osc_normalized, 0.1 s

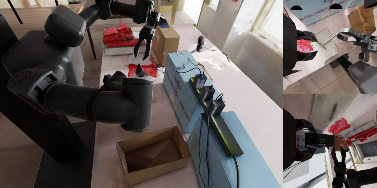R 373 56 220, 67 68 -31, 38 5 92, 71. L 379 221 265, -32 -19 -93, -85 49 19, 43. Camera 242 -593 788, 12 68 -72, 98 -17 0

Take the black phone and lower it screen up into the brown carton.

[0.000, 0.000, 0.000, 0.000, 0.000, 0.000, 0.45, 0.001, 0.016, -0.003, -0.005, -0.012, -0.048, 0.19]
